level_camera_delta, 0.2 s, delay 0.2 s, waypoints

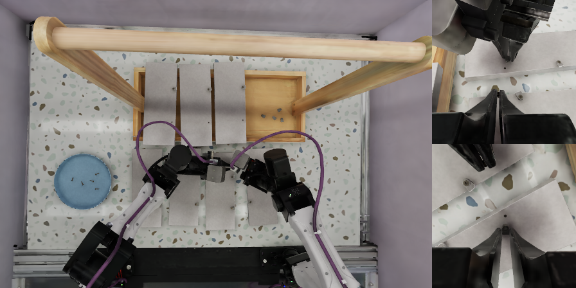R 171 859 -88, -39 90 18, 46 3 88, 9. L 88 835 -65, 98 20 -8, -7 -4 -100, 5. Camera 900, 5 100 1, 100 -5 0

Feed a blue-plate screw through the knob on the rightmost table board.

R498494504503500502494 L502495509502497499495
